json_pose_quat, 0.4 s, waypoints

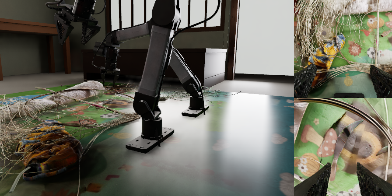R 471 -155 102, 17 1 -99, -75 -65 -13, 48. L 273 257 313, 49 -1 -87, 0 -100 1, 94. Camera -342 826 277, 50 -85 -19, -86 -51 0
{"right": {"position": [0.471, -0.155, 0.102], "rotation": [0.040, -0.904, 0.419, -0.074], "gripper": 0.048}, "left": {"position": [0.273, 0.257, 0.313], "rotation": [0.004, 0.968, 0.001, 0.252], "gripper": 0.094}}

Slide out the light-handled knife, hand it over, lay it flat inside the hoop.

{"right": {"position": [0.497, -0.133, 0.067], "rotation": [0.042, -0.864, 0.501, -0.026], "gripper": 0.047}}
